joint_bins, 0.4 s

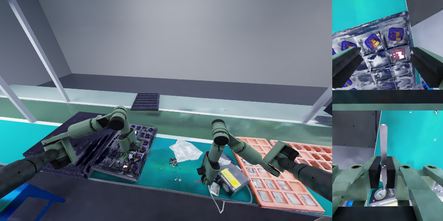R joints 141 -74 -125 -107 59 123 -19, 392 -218 113, 0 0 -100, 100 6 0, 9. L joints 30 78 -35 -96 -63 106 37, 520 195 156, -1 0 -100, -88 48 0, 73. Torso joints 676. Base. Camera 101 4 780, 82 -2 -57, -2 -100 1

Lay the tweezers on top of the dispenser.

110 188 138 108 156 106 66 0 128 128 128 128 128 128 128 255 128 128 128 128
